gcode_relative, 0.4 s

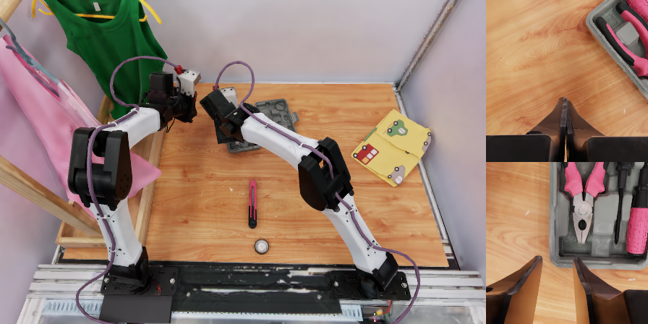R 435 81 83, 62 13 -77, 21 -98 1, 30. L 517 199 107, 71 -38 -59, -46 -89 1, 0. Camera -118 11 854, 51 3 -86, 2 -100 -2

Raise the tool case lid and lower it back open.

T1 G91 G1 X-0.6 Y0.1 Z0.2 A0.0 B0.0 C0.0 S30.5
T2 G91 G1 X0.1 Y-0.4 Z0.3
